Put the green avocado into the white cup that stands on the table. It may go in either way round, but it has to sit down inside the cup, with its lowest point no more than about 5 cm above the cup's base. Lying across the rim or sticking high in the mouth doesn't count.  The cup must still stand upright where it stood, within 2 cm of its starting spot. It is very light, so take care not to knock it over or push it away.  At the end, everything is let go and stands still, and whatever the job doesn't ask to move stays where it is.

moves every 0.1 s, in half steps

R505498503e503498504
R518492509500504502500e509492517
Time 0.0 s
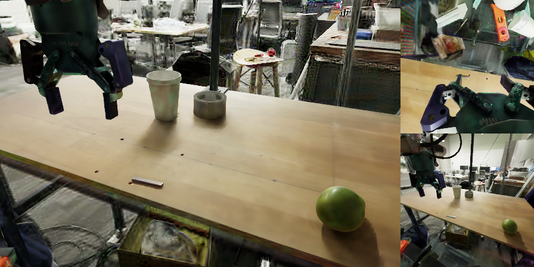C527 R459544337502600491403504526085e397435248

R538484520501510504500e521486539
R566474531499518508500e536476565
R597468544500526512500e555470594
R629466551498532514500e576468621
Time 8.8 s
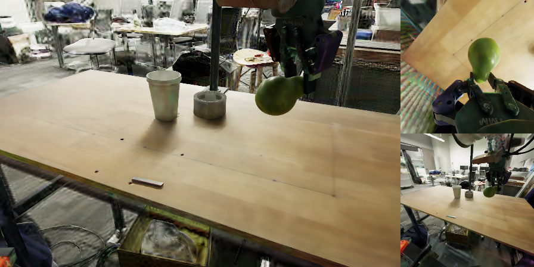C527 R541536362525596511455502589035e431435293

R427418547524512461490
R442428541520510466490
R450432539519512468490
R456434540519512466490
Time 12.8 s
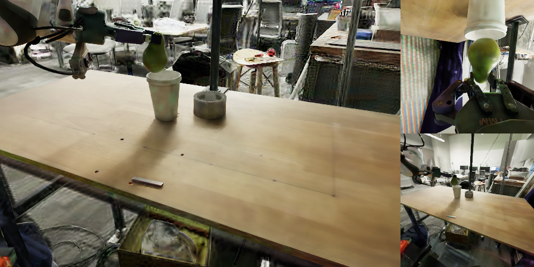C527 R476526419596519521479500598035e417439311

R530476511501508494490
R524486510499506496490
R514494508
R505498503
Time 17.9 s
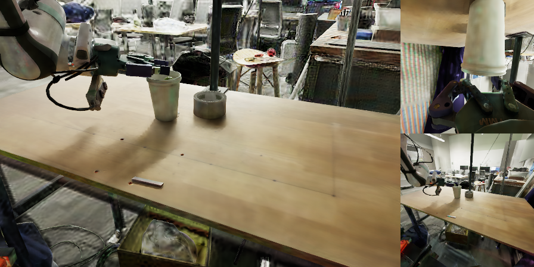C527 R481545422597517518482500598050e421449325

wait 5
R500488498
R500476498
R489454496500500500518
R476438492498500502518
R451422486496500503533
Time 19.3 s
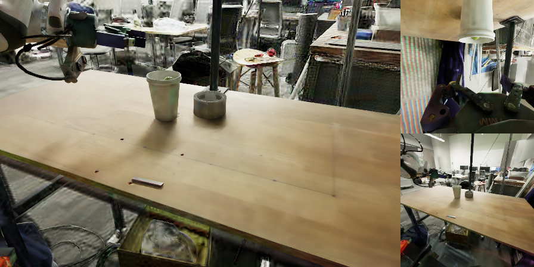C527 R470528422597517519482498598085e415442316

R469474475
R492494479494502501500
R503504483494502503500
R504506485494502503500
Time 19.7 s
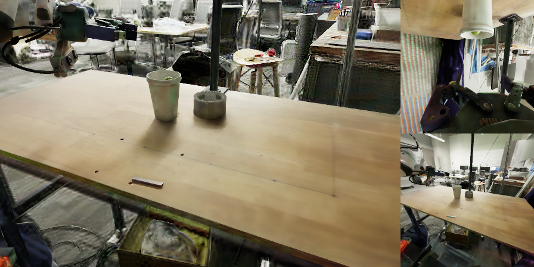C527 R466524420597516519481498598085e413440313

R502506487494502503500
R502504489
R499500494
hold
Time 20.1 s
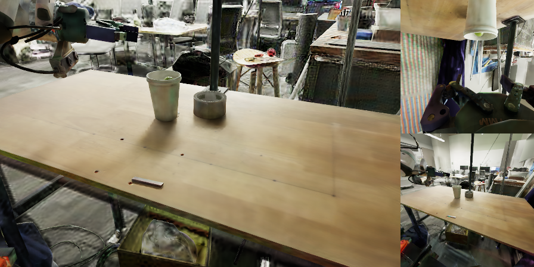C527 R466525419597517518482500598085e413440313

hold
hold
hold
R500504502
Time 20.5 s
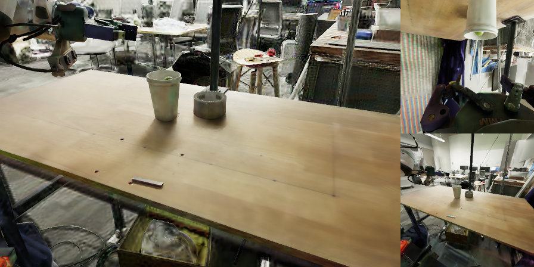C527 R466524418597517518482500598085e413440312

R500504502
R500504502
R501504504
R501502504
R501502504
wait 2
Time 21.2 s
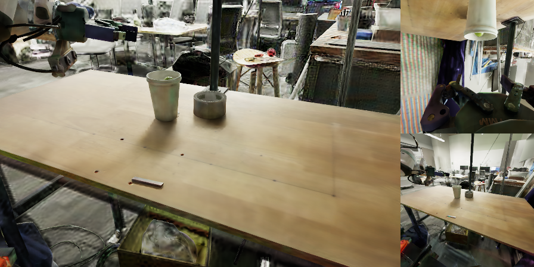C527 R466525418597518518482500598085e413440312

hold
hold
hold
hold
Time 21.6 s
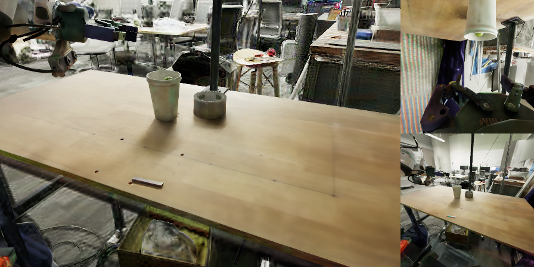C527 R466525418597518518482500598085e413440312

hold
hold
hold
hold
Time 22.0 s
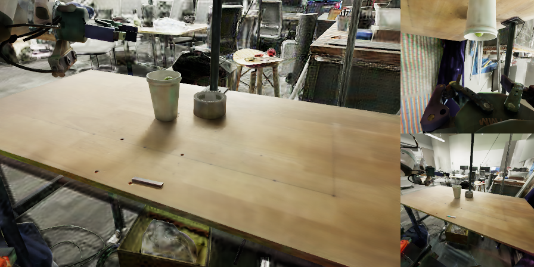C527 R466525418597518518482500598085e413440312

done
